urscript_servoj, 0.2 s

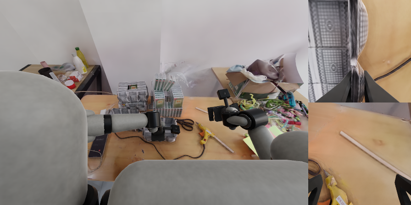R joints 25 36 14 -149 36 69 19, 459 -274 180, 73 -12 -67, 3 -98 21, 89. L joints -37 35 -77 -109 -3 58 -38, 369 32 45, 0 -15 -99, -100 2 0, 14. Torso joints 682. Base. Camera 65 60 657, 69 1 -72, 0 -100 -1
servoj([0.4309, 0.6295, 0.2455, -2.6060, 0.6365, 1.1971, 0.3356]) # right
rq_move(2) # right
servoj([-0.6518, 0.6091, -1.3438, -1.9038, -0.0531, 1.0137, -0.6619]) # left
rq_move(216) # left
set_torso([0.682])
set_base([0.000, 0.000, 0.0000])

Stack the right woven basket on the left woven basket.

servoj([-0.6606, 0.6159, -1.3450, -1.9240, -0.0497, 1.0265, -0.6641]) # left
rq_move(229) # left
set_base([0.000, 0.000, -0.0002])
